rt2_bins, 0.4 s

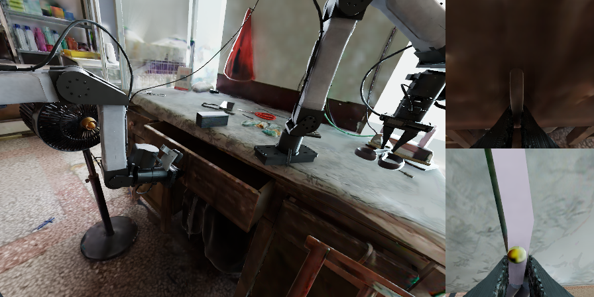R -125 -632 342, 0 0 -100, -91 -41 0, 20. L 202 -115 74, 46 -82 -34, -87 -49 0, 9. Camera -391 -21 498, 82 -35 -44, -32 -94 15

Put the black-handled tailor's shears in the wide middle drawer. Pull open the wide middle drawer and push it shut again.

0 166 133 132 128 128 168 255 108 161 128 142 136 129 255
